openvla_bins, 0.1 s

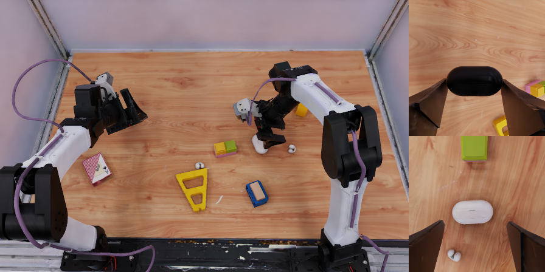R 172 -7 1011, -50 54 68, -23 -84 50, 85. L -211 -54 994, 33 -29 90, 86 -29 -41, 68. Camera 943, -3 -50 -86

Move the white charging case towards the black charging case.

128 128 128 128 128 129 238 114 143 124 110 112 124 76
